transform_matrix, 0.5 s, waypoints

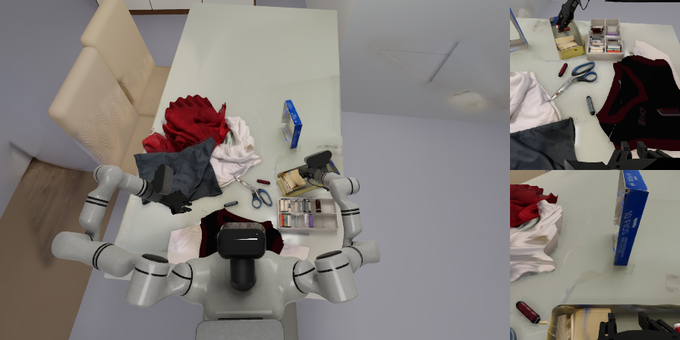R 485 -257 78, 61 23 -76, 36 -93 1, 37. L 291 214 162, 0 -57 -82, -100 0 0, 16. Camera -130 -32 1221, 47 -1 -88, -2 -100 0
right matrix: 0.702 0.364 0.613 0.485 0.279 -0.932 0.233 -0.257 0.655 0.008 -0.755 0.078; gripper: 0.037
left matrix: -0.003 -1.000 -0.001 0.291 -0.819 0.003 -0.574 0.214 0.574 -0.001 -0.819 0.162; gripper: 0.016

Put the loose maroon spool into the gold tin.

right matrix: 0.538 0.740 0.405 0.474 0.729 -0.649 0.218 -0.158 0.424 0.178 -0.888 0.090; gripper: 0.040
left matrix: -0.004 -1.000 -0.001 0.290 -0.819 0.003 -0.574 0.214 0.574 -0.001 -0.819 0.162
